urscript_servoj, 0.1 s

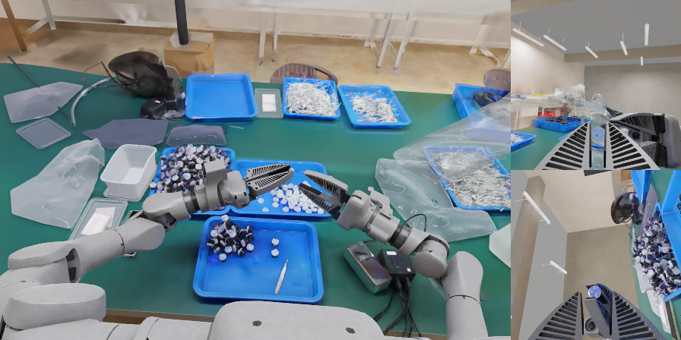R joints -73 -21 10 -69 121 -77 -2, 568 -83 225, 49 86 15, -4 20 -98, 36. L joints 43 45 75 -73 -75 -34 -47, 585 -29 239, 33 -92 20, -94 -33 5, 17. Camera -109 33 852, 75 2 -66, 6 -100 4
servoj([-1.2769, -0.3673, 0.1734, -1.2101, 2.1034, -1.3464, -0.0333]) # right
rq_move(179) # right
servoj([0.7420, 0.7931, 1.3005, -1.2721, -1.3034, -0.6018, -0.8241]) # left
rq_move(219) # left

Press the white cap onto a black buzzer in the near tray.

servoj([-1.2320, -0.4181, 0.0791, -1.1315, 2.1767, -1.3401, -0.0134]) # right
rq_move(180) # right
servoj([0.7442, 0.7884, 1.2976, -1.2681, -1.3092, -0.6058, -0.8264]) # left
rq_move(252) # left
